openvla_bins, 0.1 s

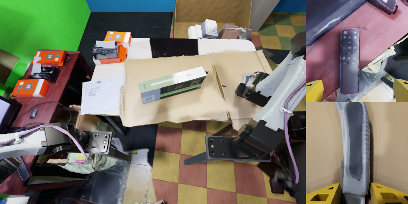R 505 -66 806, 33 -20 92, 88 41 -22, 27. L -631 291 620, -30 2 95, 69 -69 23, 69. Camera 742, -3 -43 -90

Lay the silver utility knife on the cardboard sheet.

128 128 128 128 128 128 24 128 128 128 128 128 127 193
